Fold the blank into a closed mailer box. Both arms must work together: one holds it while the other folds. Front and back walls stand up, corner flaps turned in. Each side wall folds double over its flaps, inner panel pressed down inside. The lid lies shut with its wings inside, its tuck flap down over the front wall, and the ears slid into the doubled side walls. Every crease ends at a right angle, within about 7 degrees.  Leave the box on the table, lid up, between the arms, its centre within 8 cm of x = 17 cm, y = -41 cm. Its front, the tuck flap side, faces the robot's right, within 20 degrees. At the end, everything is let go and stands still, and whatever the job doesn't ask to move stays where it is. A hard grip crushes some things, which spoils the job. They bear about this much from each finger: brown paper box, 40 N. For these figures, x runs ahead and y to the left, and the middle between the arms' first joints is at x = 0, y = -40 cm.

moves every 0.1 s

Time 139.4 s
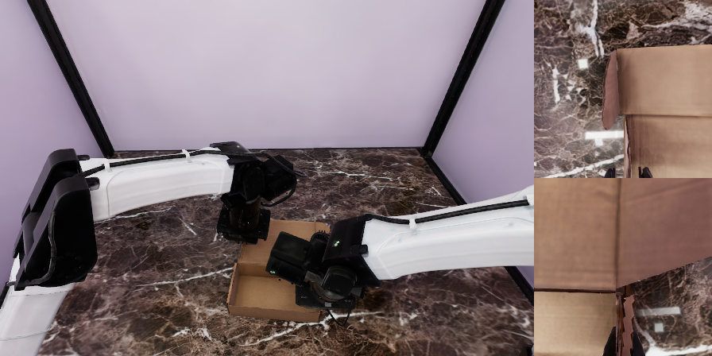C540 R525639321503593537600501491008 L485631348490598520599512489019

L499498519500500495510
L500498524500500494500
L502497526500501494500
L507498524500502494500
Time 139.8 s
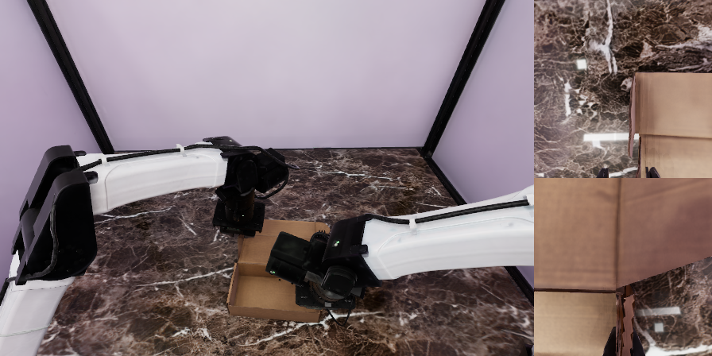C540 R525639321503593537600501491008 L482630354492598520599510491024

L510500520499502494500
L510505516498503496500
L508507513498502497495
L506507513498502497495
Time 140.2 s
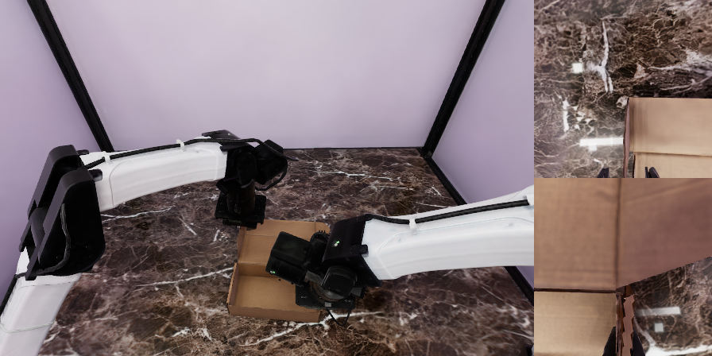C540 R525639321503593537600501491008 L484630358494598521599508491021

L505506512498502497492
L505505514498502497495
L506505512498502497500
L506505508498502497494
